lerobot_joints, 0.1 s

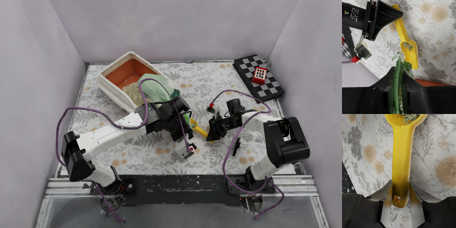R joints 12 90 39 -20 -46 -23, 225 -140 40, 6 75 -66, 71 -49 -50, 25. L joints -60 84 79 -52 14 95, 185 -24 217, 6 -57 -82, -35 76 -55, 8. Camera -188 26 957, 51 2 -86, 0 -100 -2
{"right_j1.pos": 11.9, "right_j2.pos": 89.8, "right_j3.pos": 39.4, "right_j4.pos": -20.4, "right_j5.pos": -46.5, "right_j6.pos": -22.5, "right_grip.pos": 27, "left_j1.pos": -59.8, "left_j2.pos": 84.3, "left_j3.pos": 78.5, "left_j4.pos": -52.0, "left_j5.pos": 13.8, "left_j6.pos": 94.8, "left_grip.pos": 8}

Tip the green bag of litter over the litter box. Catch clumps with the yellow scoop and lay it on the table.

{"right_j1.pos": 3.7, "right_j2.pos": 93.6, "right_j3.pos": 46.8, "right_j4.pos": -35.2, "right_j5.pos": -50.5, "right_j6.pos": -38.2, "right_grip.pos": 0, "left_j1.pos": -62.6, "left_j2.pos": 76.5, "left_j3.pos": 64.3, "left_j4.pos": -34.3, "left_j5.pos": 7.8, "left_j6.pos": 88.8, "left_grip.pos": 0}
